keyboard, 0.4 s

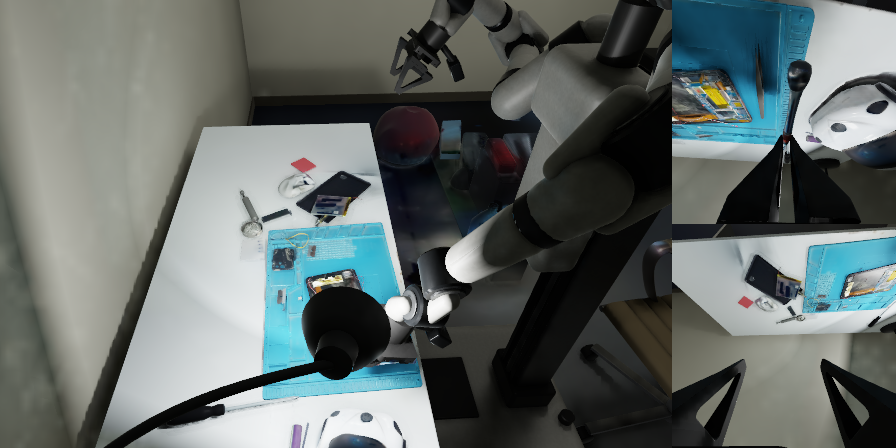R 135 409 929, -58 81 -1, 1 0 -100, 89. L 58 681 406, -34 94 -5, 18 1 -98, 8. Camera 762, 0 67 74, 100 0 0

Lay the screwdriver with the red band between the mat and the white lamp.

L> d2 f26 s26 e5 x8
